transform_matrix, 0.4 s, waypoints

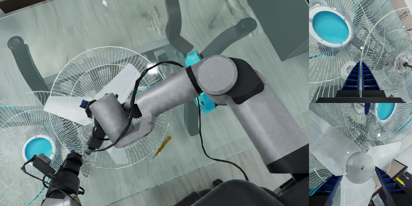R 476 10 184, 42 8 -91, 73 56 38, 91. L 436 183 69, 60 -27 -75, 28 -81 51, 5. Camera 187 -2 1084, 22 -15 -96, -57 -82 0
right matrix: -0.537 0.734 0.416 0.476 0.824 0.561 0.076 0.010 -0.177 0.383 -0.906 0.184; gripper: 0.091
left matrix: 0.746 0.280 0.604 0.436 0.520 -0.811 -0.266 0.183 0.415 0.513 -0.751 0.069; gripper: 0.005

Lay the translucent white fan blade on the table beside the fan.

right matrix: -0.540 0.738 0.405 0.468 0.824 0.562 0.073 0.013 -0.174 0.373 -0.911 0.189; gripper: 0.051
left matrix: 0.746 0.280 0.604 0.436 0.521 -0.811 -0.267 0.183 0.415 0.514 -0.751 0.069; gripper: 0.000
